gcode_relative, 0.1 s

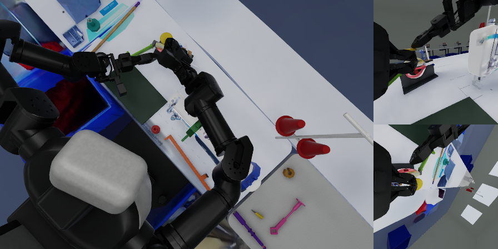R 498 270 189, 30 83 -47, 89 -8 44, 0. L 426 276 132, 86 -42 -30, -24 20 -95, 0. Camera 263 -78 1104, 5 5 -100, 71 -70 0

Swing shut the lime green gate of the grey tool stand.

T1 G91 G1 X0.0 Y0.0 Z0.0 A0.0 B0.0 C0.0 S0.4
T2 G91 G1 X-6.2 Y11.1 Z4.6 A2.2 B3.7 C-3.5 S0.0
